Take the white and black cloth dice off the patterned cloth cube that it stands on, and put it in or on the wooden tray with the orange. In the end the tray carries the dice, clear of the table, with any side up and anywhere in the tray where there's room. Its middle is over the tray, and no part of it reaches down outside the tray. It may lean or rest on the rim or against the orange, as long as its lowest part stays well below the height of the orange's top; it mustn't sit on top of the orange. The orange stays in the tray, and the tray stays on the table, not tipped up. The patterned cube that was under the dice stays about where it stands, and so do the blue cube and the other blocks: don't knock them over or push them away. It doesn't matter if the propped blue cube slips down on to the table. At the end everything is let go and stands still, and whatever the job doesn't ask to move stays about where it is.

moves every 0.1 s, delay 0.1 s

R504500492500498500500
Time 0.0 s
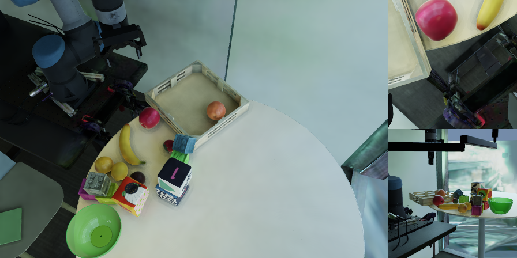C558 R446660412500600502408501460085

R509501483500496500500
R519503462500491500500
R526505448500488500500
R532508434500484500500
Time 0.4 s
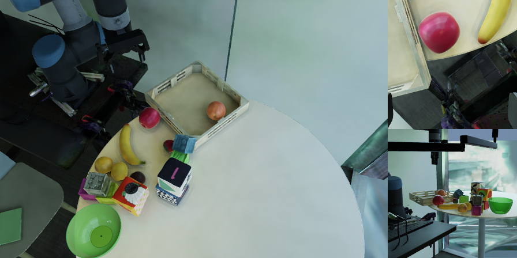C558 R451661403500600502411501454085

R534510432500482500500
R535513429500479500500
R535515430499478500500
R534518430499479500500
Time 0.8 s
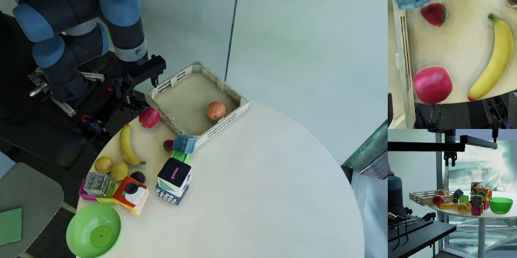C558 R464664379500600501425501434085

R534519430499480500500
R533522431500482500500
R533525432500483500500
R530530438500487500500
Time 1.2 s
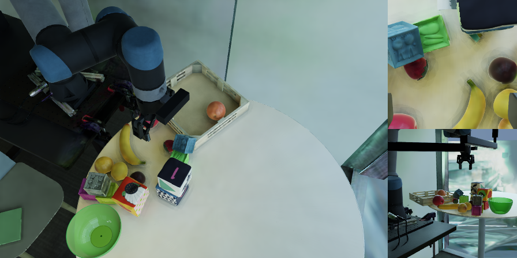C558 R476671354500600500443500418085

R528534442500490500500
R518532462500495500500
R510528477
R502516493
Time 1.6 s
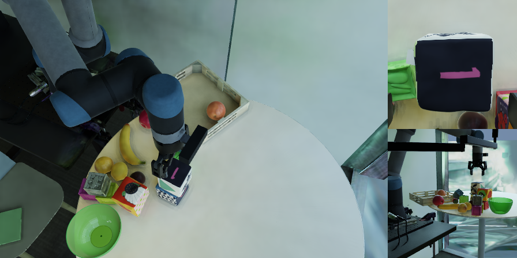C558 R486681336501600500453500412085

R500509497
R499503500
R499503500
R499502500
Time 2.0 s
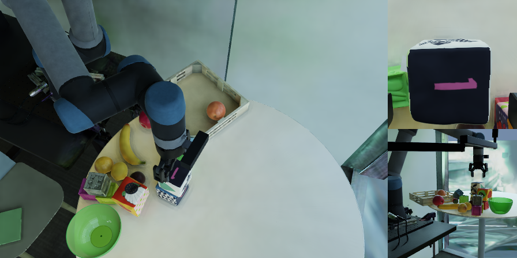C558 R486684335501600500453500412085

hold
hold
R499508501
R498515502
R499524502
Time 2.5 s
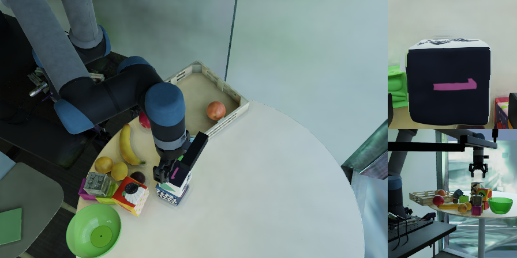C558 R486686335500600500453500412085

R499527501
R500528500
R500527500
R500523500
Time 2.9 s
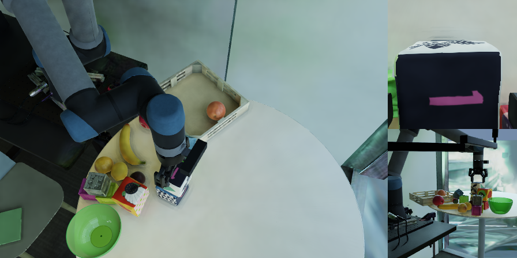C558 R486695335500600500453500412085

R500521501
R500512501
R500506501
hold
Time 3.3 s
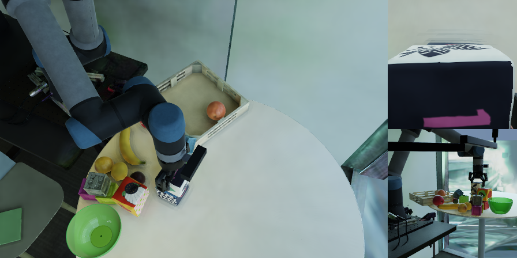C558 R486701335500600500453500412085

hold
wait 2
R500500500500501500460
R500499500500501500460
R500499500500500500460
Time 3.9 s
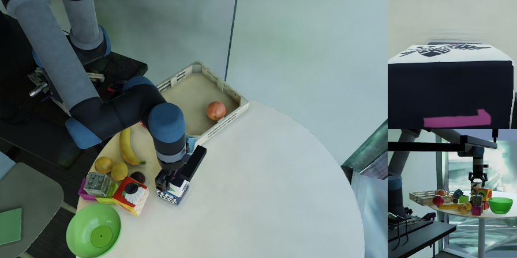C558 R486701335500600500453500412076

R500498500500500500460
R500498500500500500460
R500497500500500500460
R501487500500500500460
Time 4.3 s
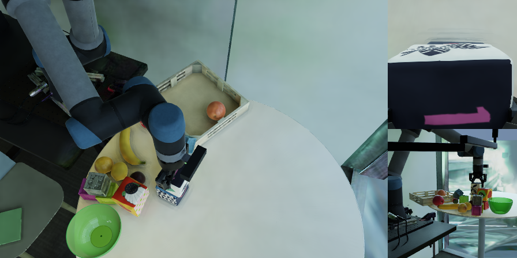C558 R486701335500600500453500412065

R501477500
R504462517
R506453534
R509456558
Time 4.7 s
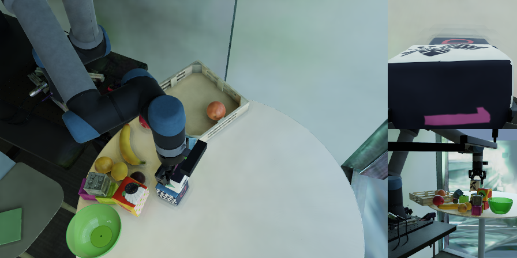C558 R486693338500600501453501412065

R510465569
R512479579
R512484579
R512492581
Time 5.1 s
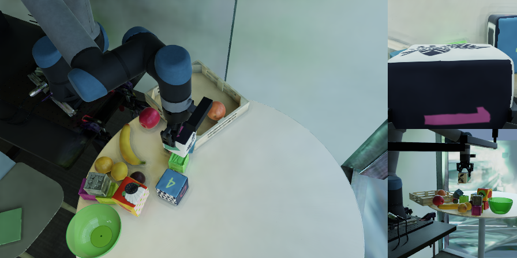C558 R490682363500600501453501412065

R511494581
R511500581
R511503580
R511510579
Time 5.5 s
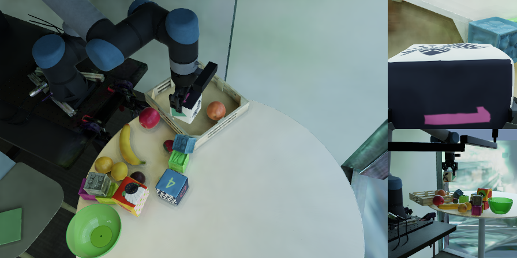C558 R493681392500600501453501412066

R511513579
R510523572
R510529565
R506530542
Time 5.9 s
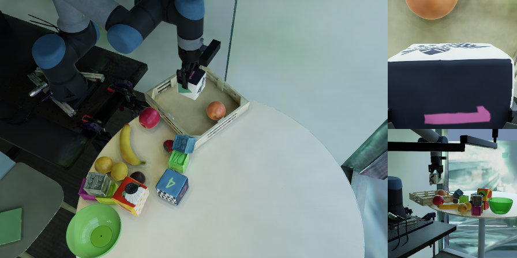C558 R497688419500600501453500412065

R503526524
R500515506
R500507503
hold
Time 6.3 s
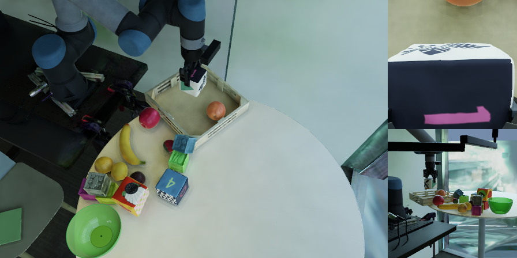C558 R498696428500600500453500412066

hold
R500507500
R500514500
R500529500
R500539500
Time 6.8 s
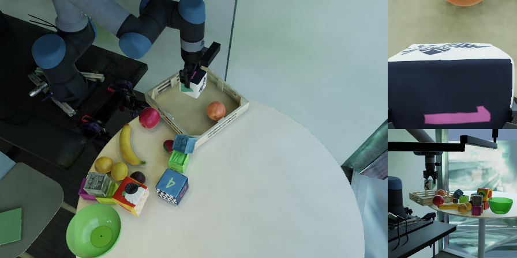C558 R498699428500600500452500412066

R500542500
R500538500
R500527500
R500520500
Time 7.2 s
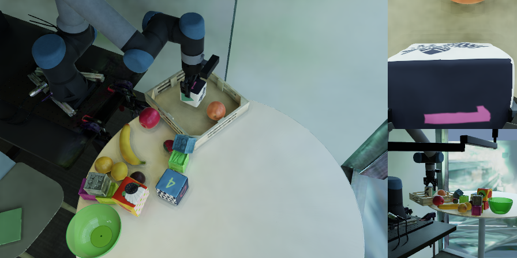C558 R498713428500600500452500412066

R500512500
R500511500
R500507500
R500504500
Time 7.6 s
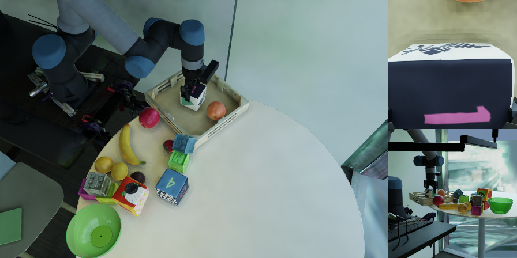C558 R498718428500600500452500412066

hold
hold
hold
R500499500500500500519
R500499500500500500519
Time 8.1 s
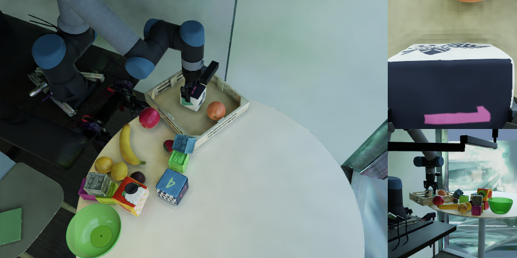C558 R498719428500600500452500412066

R500498501500500500519
R500498500500500500513
R500497500
R500497500
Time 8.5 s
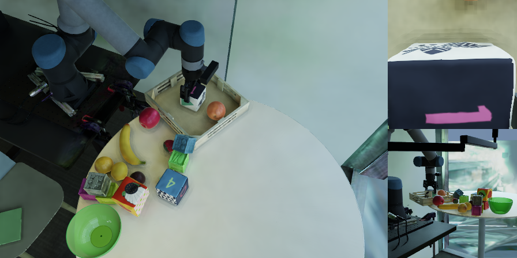C558 R498719428500600500453500412084

R501487500
R501477499
R501456499
R501443499
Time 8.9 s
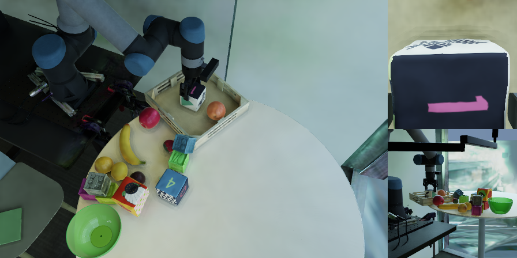C558 R498714428499600501453500412084

R502445499
R502458499
R502478499
R502489499
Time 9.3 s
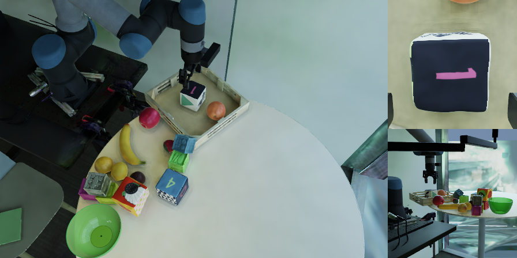C558 R498698428499600501453500412084

R501497499
R501497499
R501497499
R501497499
R501498499
hold
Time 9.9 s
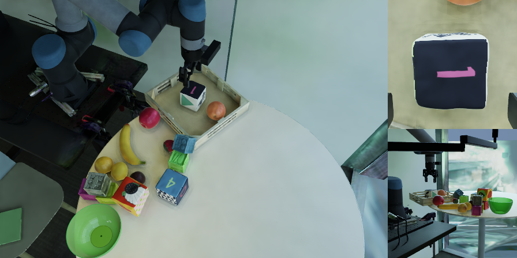C558 R498696428500600500453500412084

hold
hold
hold
hold
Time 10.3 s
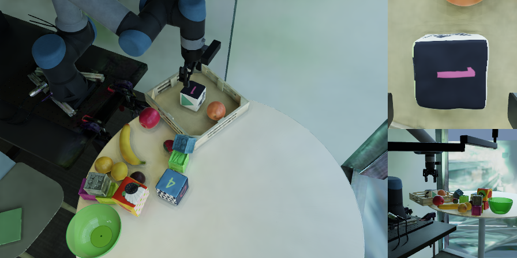C558 R498696428500600500453500412084

hold
hold
hold
hold
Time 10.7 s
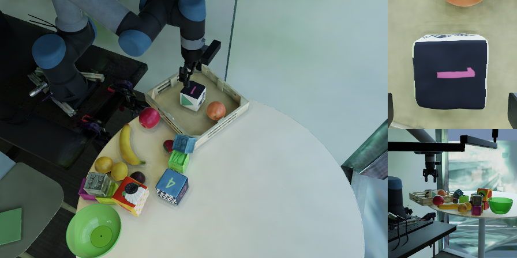C558 R498696428500600500453500412084

hold
hold
hold
hold
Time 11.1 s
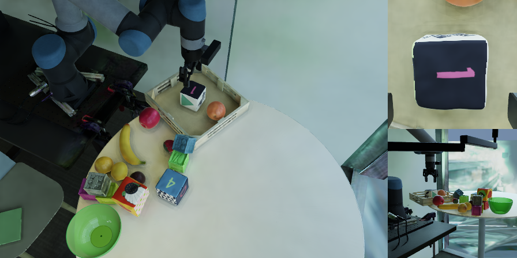C558 R498696428500600500453500412084

done
